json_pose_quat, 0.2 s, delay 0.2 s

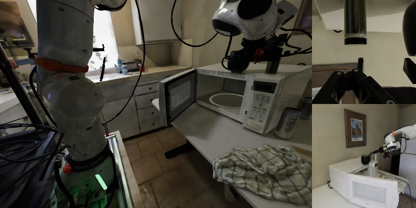R 802 -44 432, 89 29 -35, -30 95 3, 62. Camera 95 -384 468, 35 84 -41, 90 -42 -9
{"arm": {"position": [0.802, -0.044, 0.432], "rotation": [0.562, -0.117, 0.813, 0.096], "gripper": 0.062}}

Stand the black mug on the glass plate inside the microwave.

{"arm": {"position": [0.774, 0.068, 0.468], "rotation": [0.527, -0.062, 0.838, 0.131], "gripper": 0.027}}
